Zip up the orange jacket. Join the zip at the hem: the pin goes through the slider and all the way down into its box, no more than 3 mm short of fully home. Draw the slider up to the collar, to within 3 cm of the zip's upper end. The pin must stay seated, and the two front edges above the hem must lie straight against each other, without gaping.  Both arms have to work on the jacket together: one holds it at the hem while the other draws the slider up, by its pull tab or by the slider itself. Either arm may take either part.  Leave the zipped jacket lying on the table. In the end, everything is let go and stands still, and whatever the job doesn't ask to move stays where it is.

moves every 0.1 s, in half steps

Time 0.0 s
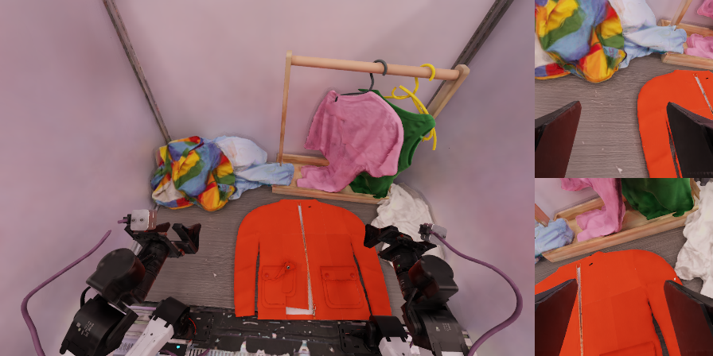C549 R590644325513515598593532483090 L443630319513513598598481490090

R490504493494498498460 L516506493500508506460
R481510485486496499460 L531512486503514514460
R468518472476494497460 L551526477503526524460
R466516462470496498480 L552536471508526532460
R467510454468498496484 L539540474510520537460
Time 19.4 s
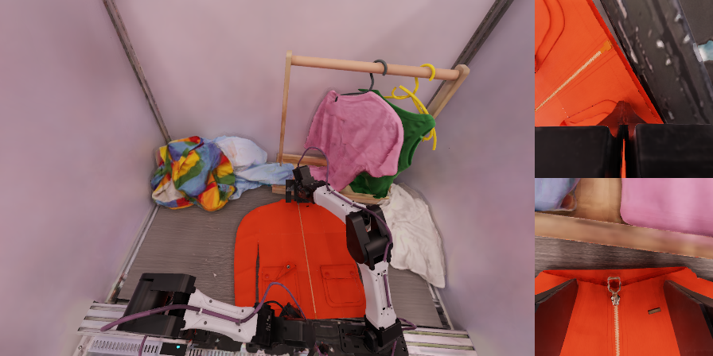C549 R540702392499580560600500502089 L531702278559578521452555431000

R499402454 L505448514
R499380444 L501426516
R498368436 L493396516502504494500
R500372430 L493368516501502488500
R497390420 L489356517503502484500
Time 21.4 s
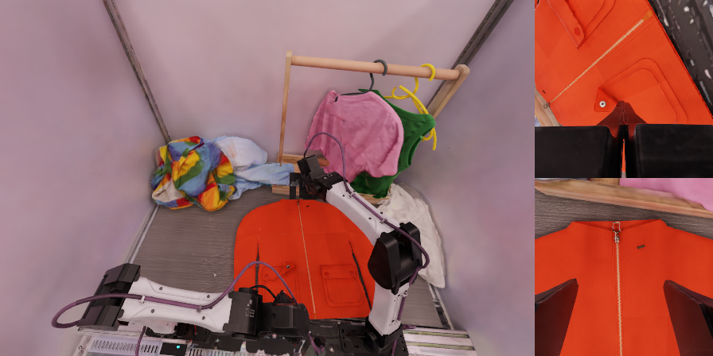C549 R541674377499579562600499502089 L525678280561577520452555432000

R498506504 L500506498
R498506504 L500506498
R498506504 L500506500
R498506504 L500506500
R498506504 L500506498
R498506504 L500504500
R498506504 L500502500
R498506504 L498500500
R498502502
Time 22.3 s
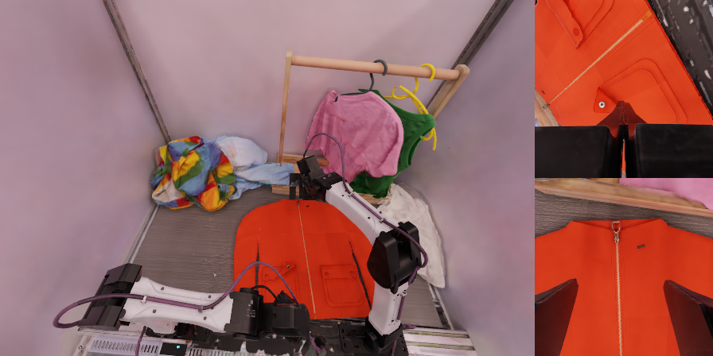C549 R541675377500579561600499502089 L525678280560577520451555432000

hold
R498496502
R498496502 L498500500500500500540
R498496502 L498502500500500500540
R498496502 L498502500498500500540
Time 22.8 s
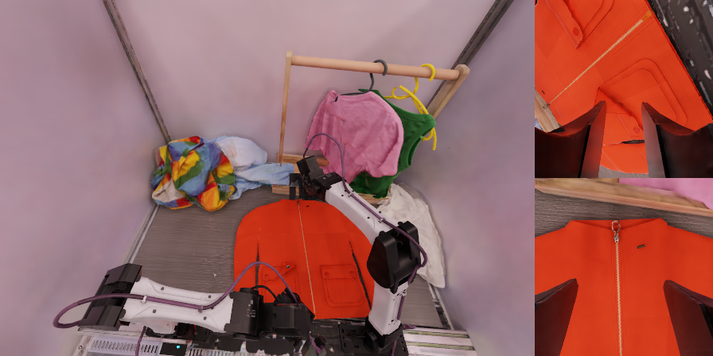C549 R541675377500579561600499502089 L525678280560577520451555432039

R500496502 L498500500500500500540
R498496502 L498502500500500500540
R498496502 L498502500500500500535
R498496502 L498502500500500500513
R500496502 L498502500500500500507
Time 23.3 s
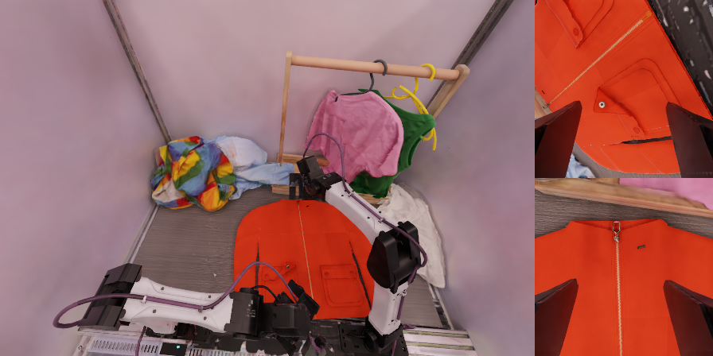C549 R541675377500579561600499502089 L525678280560577520451555432089

R500496502
hold
hold
hold
hold
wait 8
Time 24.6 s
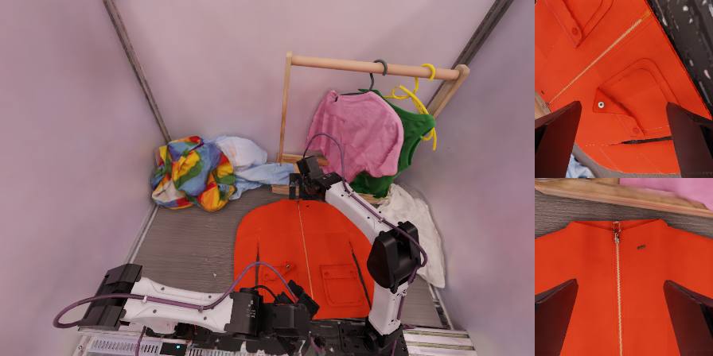C549 R541675377500579561600499502089 L525678280560577520451555432089

hold
hold
hold
hold
hold
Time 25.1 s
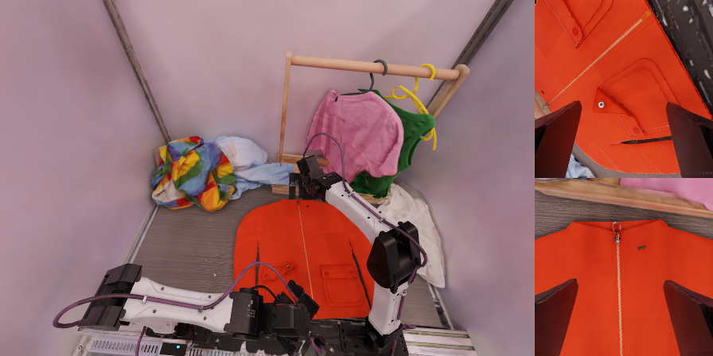C549 R540675378499579561600499502089 L525678280560577520451555432089

hold
hold
hold
hold
hold
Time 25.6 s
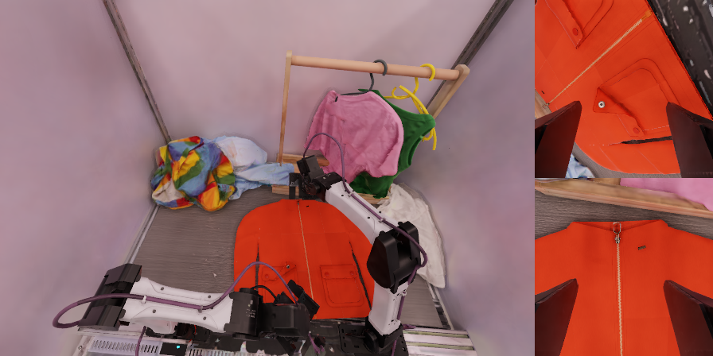C549 R540675378499579561600499502089 L525678280560577520451555432089

done
